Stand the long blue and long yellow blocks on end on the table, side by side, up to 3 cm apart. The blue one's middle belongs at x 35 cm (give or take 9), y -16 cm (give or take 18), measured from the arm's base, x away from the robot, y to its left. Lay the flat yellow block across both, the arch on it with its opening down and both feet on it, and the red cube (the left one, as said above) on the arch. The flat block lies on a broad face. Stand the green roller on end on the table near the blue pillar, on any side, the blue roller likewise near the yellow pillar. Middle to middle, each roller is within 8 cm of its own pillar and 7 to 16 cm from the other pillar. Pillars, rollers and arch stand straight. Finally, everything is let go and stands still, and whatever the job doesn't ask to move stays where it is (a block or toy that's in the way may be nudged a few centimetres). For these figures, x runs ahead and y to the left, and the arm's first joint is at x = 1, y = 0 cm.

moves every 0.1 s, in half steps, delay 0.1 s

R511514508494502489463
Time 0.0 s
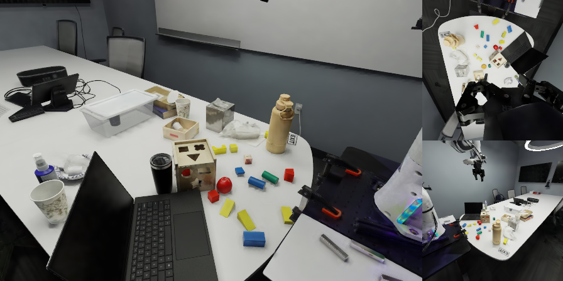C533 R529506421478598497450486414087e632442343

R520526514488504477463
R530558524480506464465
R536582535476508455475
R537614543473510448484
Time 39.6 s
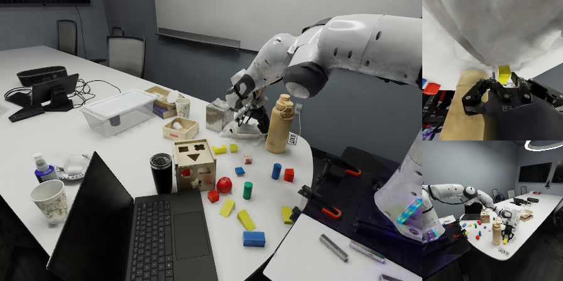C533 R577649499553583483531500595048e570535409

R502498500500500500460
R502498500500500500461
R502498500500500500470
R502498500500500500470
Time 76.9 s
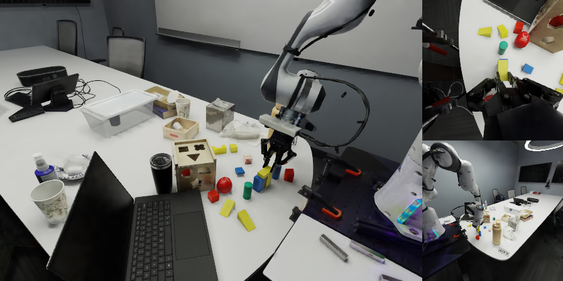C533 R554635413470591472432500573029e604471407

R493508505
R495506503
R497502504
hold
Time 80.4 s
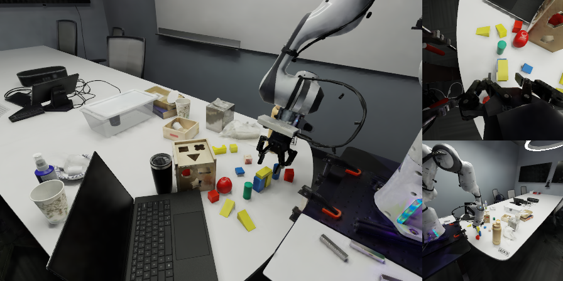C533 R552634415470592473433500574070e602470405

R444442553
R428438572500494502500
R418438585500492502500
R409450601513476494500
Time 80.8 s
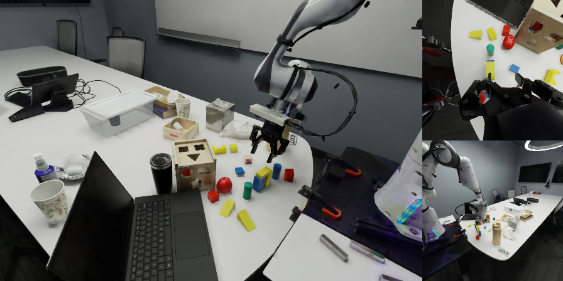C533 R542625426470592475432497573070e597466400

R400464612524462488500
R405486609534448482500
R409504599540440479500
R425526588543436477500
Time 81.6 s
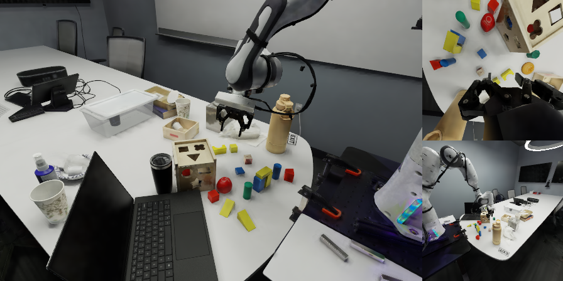C533 R519619449490599506404489526070e576470389

R465592569552430483500
R471602560550430483500
R476610553550430485500
R486610544541438485500
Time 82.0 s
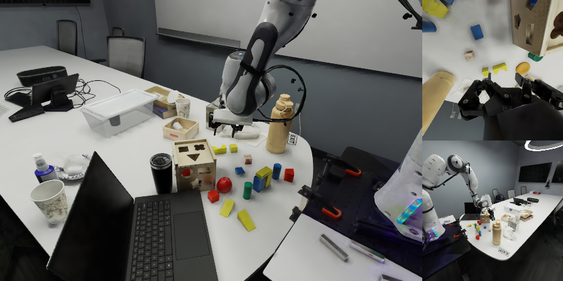C533 R513628456490595529401491494070e563480385

R494610535535444486500
R501588529523460488500
R504566523512472490500
R506546521506480491500
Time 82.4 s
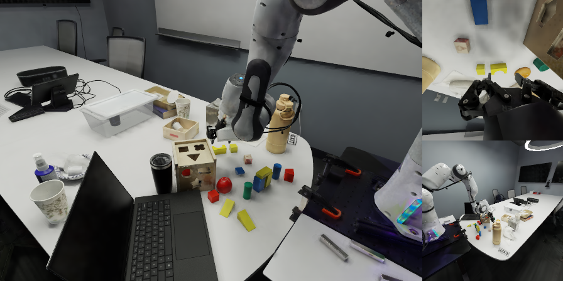C533 R512637458486591540403496477070e554491381

R509534520503484492500
R511530516501486492500
R514532511501486492500
R513532508501490494500
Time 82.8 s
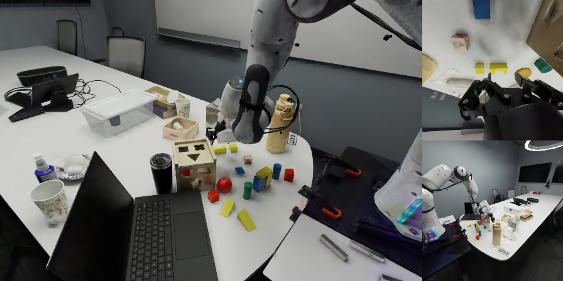C533 R512639460487590540404498472070e553494382

R509526508501494496500
R503516507
R498506502
R496498499
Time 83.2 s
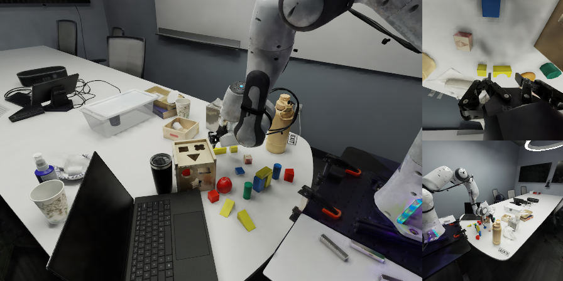C533 R513642461487590541405500470070e552497383

R496494497
R499494496
R501496494
R501496494
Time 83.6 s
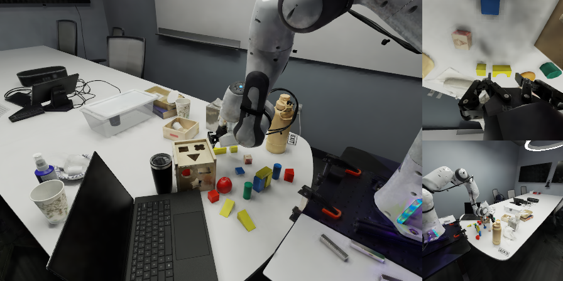C533 R512642461487590541405500469070e552497383

R501496494
R501496494
R501496494
R503496496
R503494496
R503496496
R505496497
R505498497
R505498497
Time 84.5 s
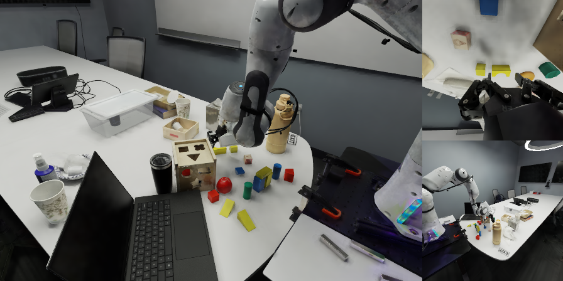C533 R512641461487590541405500470070e553496383

hold
hold
hold
hold
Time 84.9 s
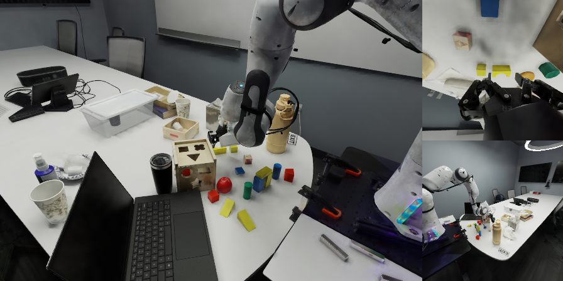C533 R513642460487591540405499470070e553497383

hold
R499526508
R498552514
R497566518
R491574525
R488560524
R486544524
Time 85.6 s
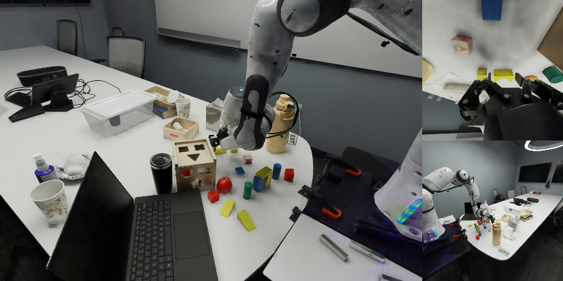C533 R514648461488591539405500470070e552500385

R484530520
R485520516
R487518514
R490518512
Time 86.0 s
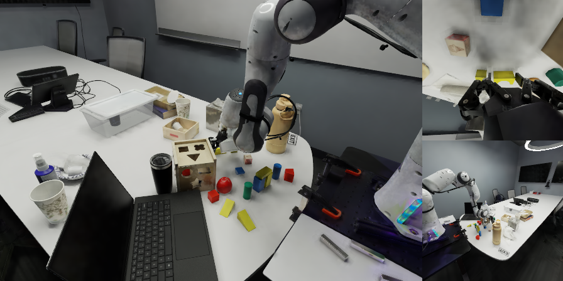C533 R513649462487591539405500470070e552503386

R492518511
R494514509
R497508508
R497502504
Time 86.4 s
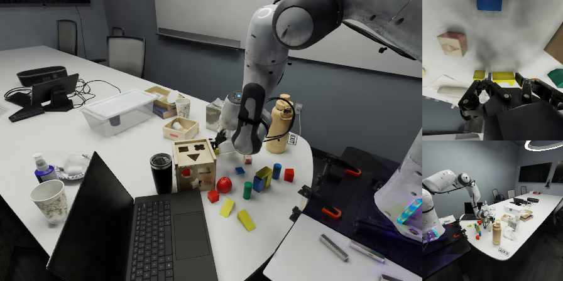C533 R512652463487591540405500470070e551505386

R500496502
R502494500
R502494500
R504494501
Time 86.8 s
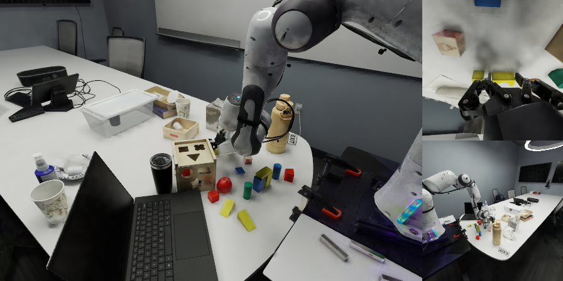C533 R512652463487590541405500470070e551506386

R504496499
R502496498
R502496498
R503496496
R503496496
R503496496
R503496496
R503496496
R503496496
R503496496
R501496496
R501498496
hold
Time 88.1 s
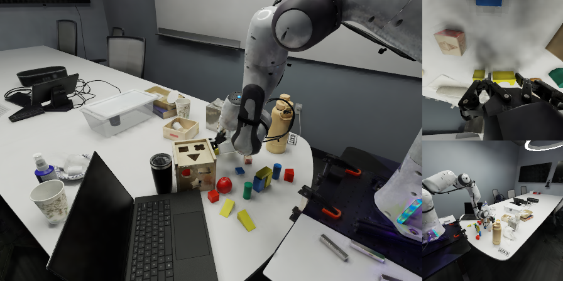C533 R512651463487590541405499470070e551506386

hold
hold
hold
hold
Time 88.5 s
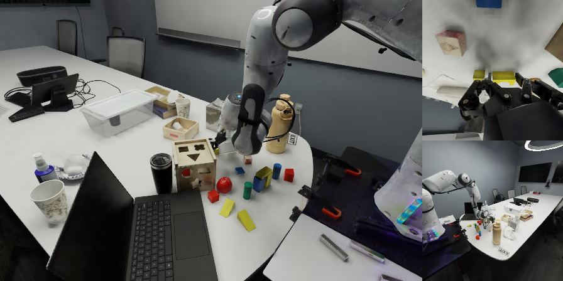C533 R512651463487591540405500470070e551506386

hold
R500500502500498500460
R502500502500498500460
R502500502500498500460
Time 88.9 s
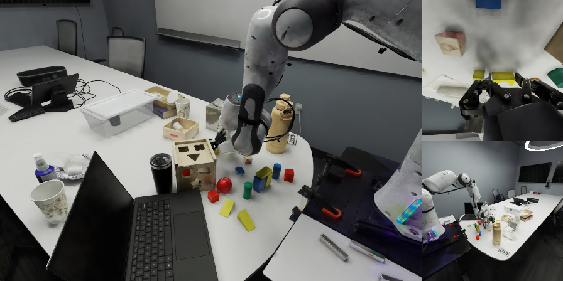C533 R512651463487591540405500470061e551506386

R502500502500498500460
R502500502500498500460
R502500502500498500460
hold
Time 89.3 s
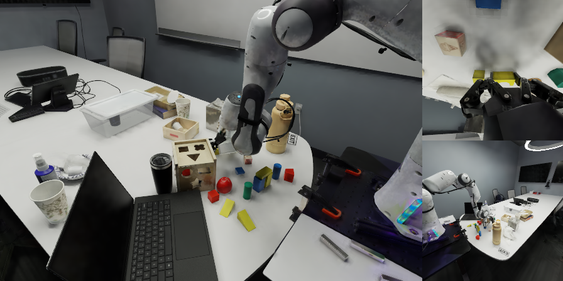C533 R512651463487590540405500470061e551505386

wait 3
R498482502
R498466500
R500446502498500498490
R502432500
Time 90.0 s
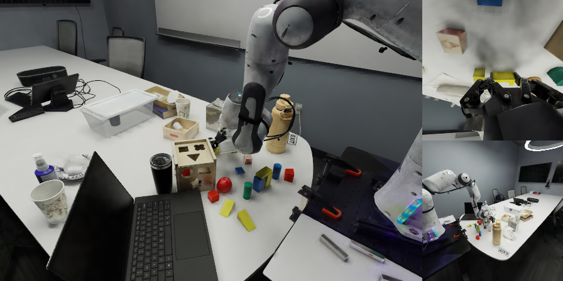C533 R511647464485590541405499469061e553502386

R518424501489502484490
R533422500481502472490
R550418481469502458490
R560412458460500450490
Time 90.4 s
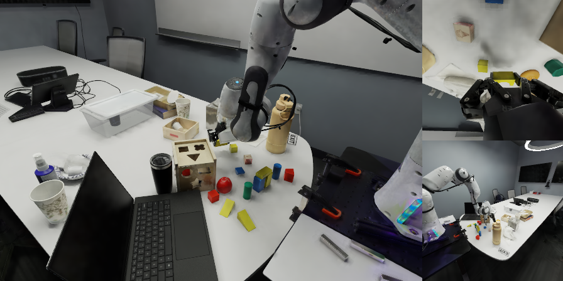C533 R515639465495593536405507470061e556493386

R570416427451498446490
R574422404443496445490
R576434386437494446490
R575446379434494449490
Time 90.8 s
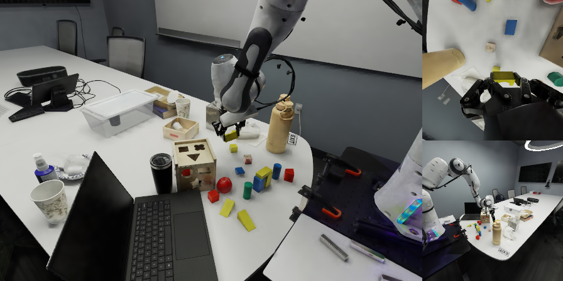C533 R527627455522597512410525464061e564480387

R569458374429494455490
R564470371426494460490
R556480370421496465490
R552488371418496469490
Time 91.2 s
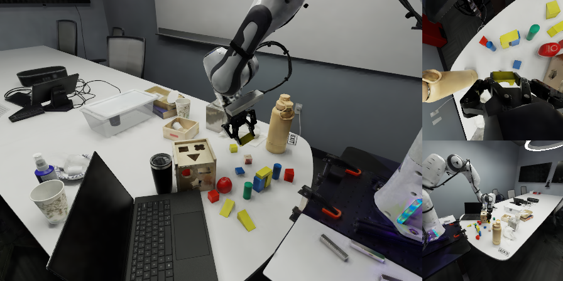C533 R541620437545587482420531449061e568477389

R543500376418496473490
R538514381415498476490
R527530393418500481490
R519542404419500485490
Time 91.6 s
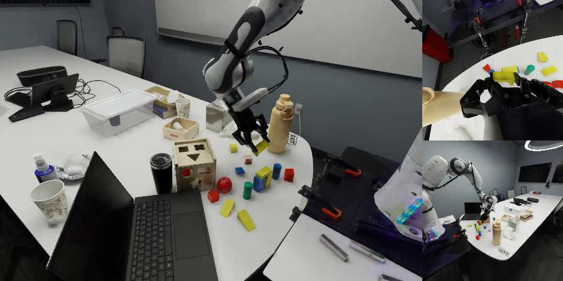C533 R551618419558567453426520436061e568484394

R505552430431502490490
R491558448439504491490
R479546468458506495490
R471532481474506497490
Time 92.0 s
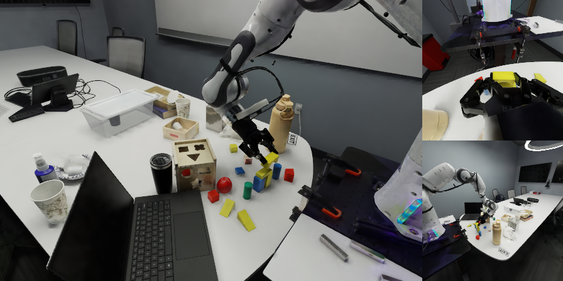C533 R556624411562547438428504431061e566496400

R468518488486506499490
R468506488490506500490
R470500486492506501490
R474502485492506499490
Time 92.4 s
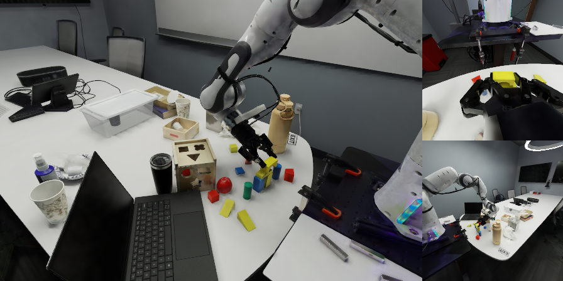C533 R555625411562545436428501431061e565502402

R480506488494506499490
R487508494
R494508497
hold
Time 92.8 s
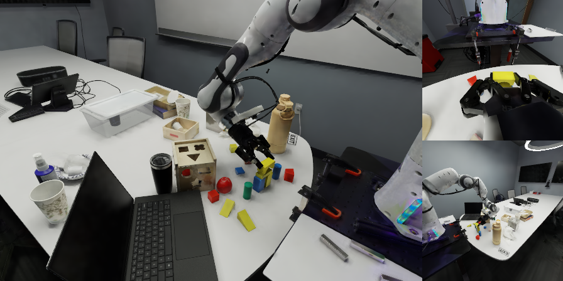C533 R552626409561542433426499433061e565505403

hold
R500496502
R502494502
R502496500
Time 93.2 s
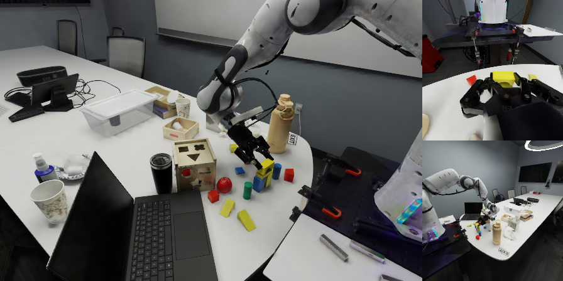C533 R552627409561542433426499433061e564506403

R502496500
R502496500
R502496500
R502496500
R502496500
R502496498
R502496498
R502496498
R502496498
R503498496
R503498496
R503500496
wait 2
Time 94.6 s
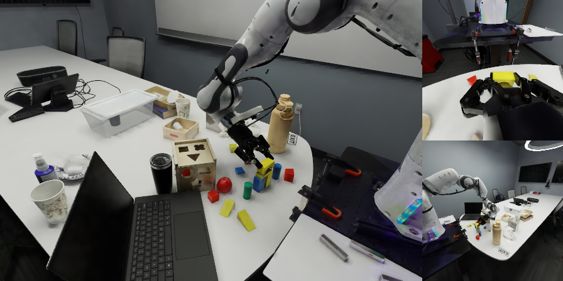C533 R552626409561542433426499433061e564505403

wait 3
R500508502
R500514502
R500520502
R498520502
R498524502
R498528502
R498528502
R498528502
R495526503
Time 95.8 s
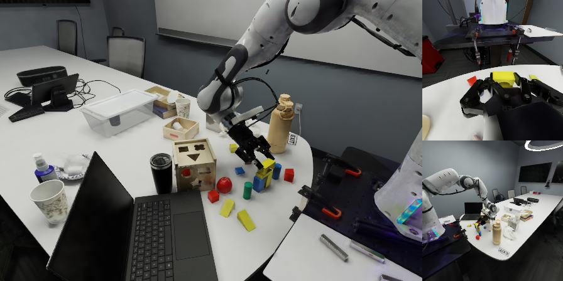C533 R553626409561542433426500433061e564505403

R495526503
R495524505
R495524505
R495522503
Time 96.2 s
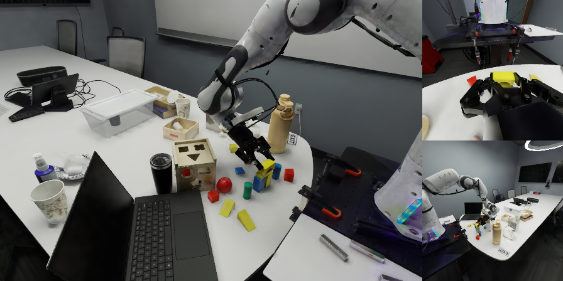C533 R553628409561542433426500433061e564506403

R495516505
R495510505
R495508505
R495508505
R497506504
R500502500
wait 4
R500502500500500500514
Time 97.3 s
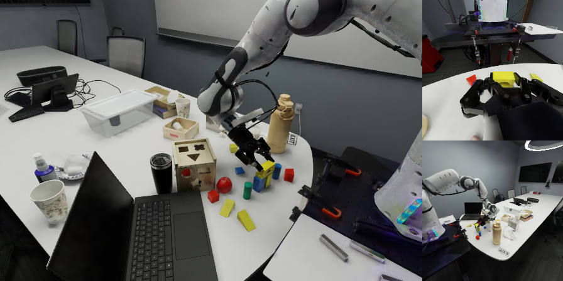C533 R553628409561542433426500433061e564507403

R500502500500500500513
R500502500500500500513
R500500500500500500508
hold
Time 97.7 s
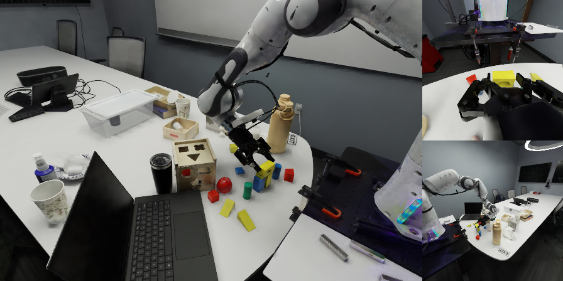C533 R553630409561543433426500433074e564507403

R500494502
R500494502
R500494500
R500494500
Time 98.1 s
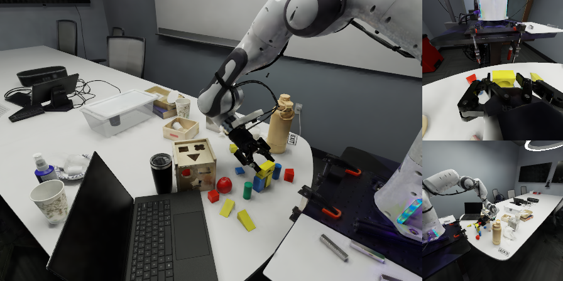C533 R553629409561543433426500433074e564506403

R500494500
R500494500
R502480498
R502464498
R503446496
R505430497
R492418486513502508500
R480412478525504519500
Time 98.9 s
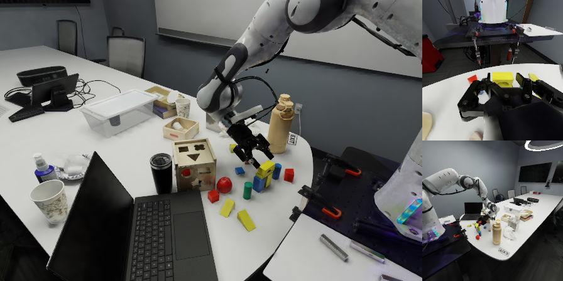C533 R551623411560546434426500433074e565498400

R447420458545508533500
R419430441557512543500
R400450423566514549500
R394468412570514549500
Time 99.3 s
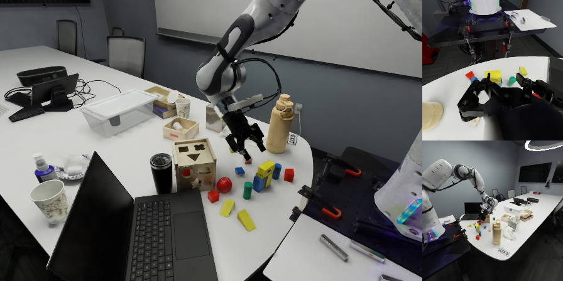C533 R537617408546569444422501437074e568483393

R396496410570514549500
R400518413568514549500
R410548423565514546500
R420568435559514545500
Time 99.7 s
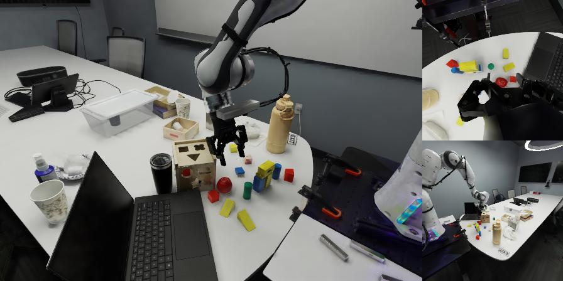C533 R517619397522593472417503444074e569469379

R444582451548512537500
R461592469541508530500
R482592487531504520500
R492590499526502515500
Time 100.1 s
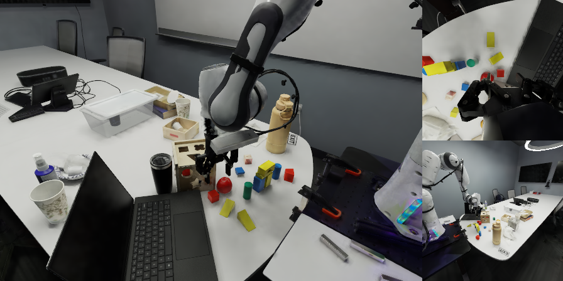C533 R507633389503600494413499450074e562471371

R499562504517498509500
R503536505509498504500
R501514504506496503500
R497502506504496503500
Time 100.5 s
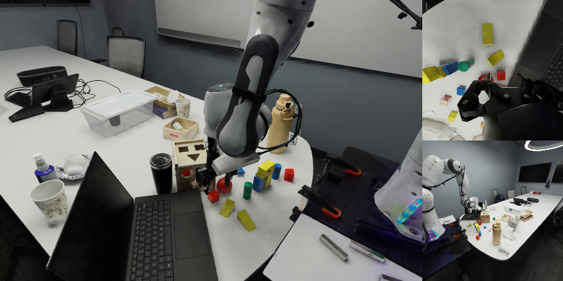C533 R508639390500600498413499452074e558476369

R497500504504496503500
hold
hold
hold
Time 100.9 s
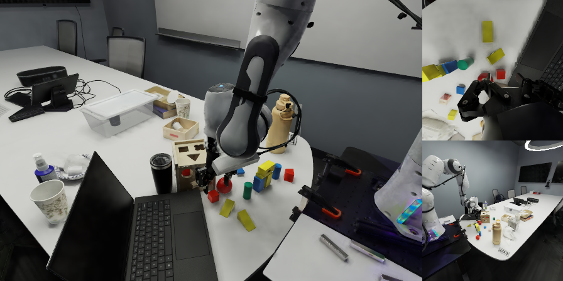C533 R507639390499600500413499450074e557476369

R504502499
R504502499
R504502499
R504500499
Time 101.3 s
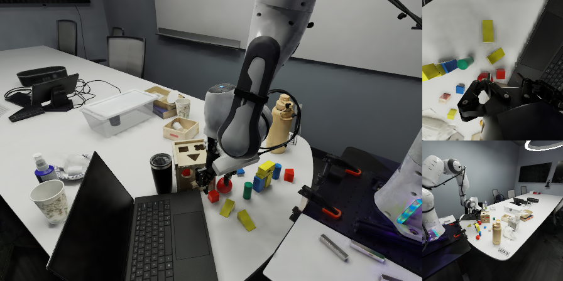C533 R507639390499600500413499450074e557476369

hold
hold
hold
hold
R500498500500498500466
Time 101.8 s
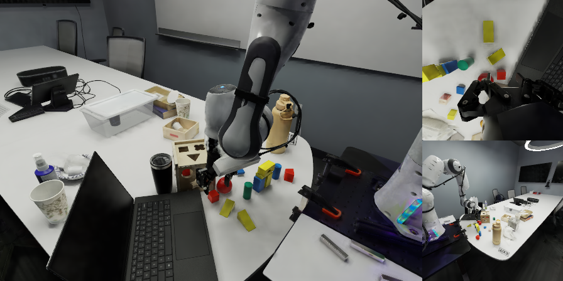C533 R508639390499600500413499450073e557477369

R500498498500498500466
R500500498500498500468
R500500498500498500478
R500508498500498500487
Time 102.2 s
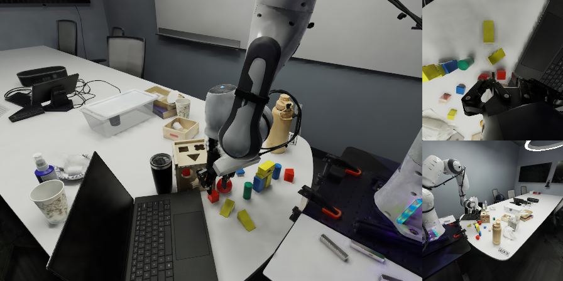C533 R508639390499600500414499450043e557477369

R500514500
R500538500
R498560500
R496570499
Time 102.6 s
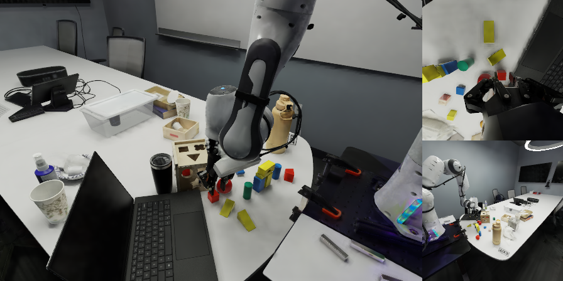C533 R509641390499600500414499449039e556478370

R491572503
R487554502
R483534503
R489532502
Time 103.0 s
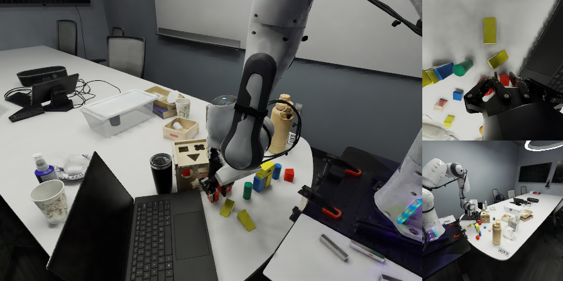C533 R508646390499600501414499449040e554482370

R491532503
R493532503
R495532503
R495532503
R498530502
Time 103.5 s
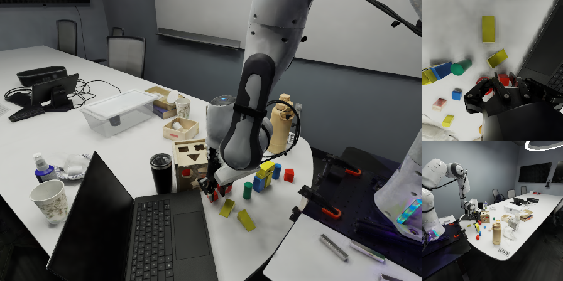C533 R508647390499600501414499449040e553483370

R498530502
R493524503
R489514504
R491504504
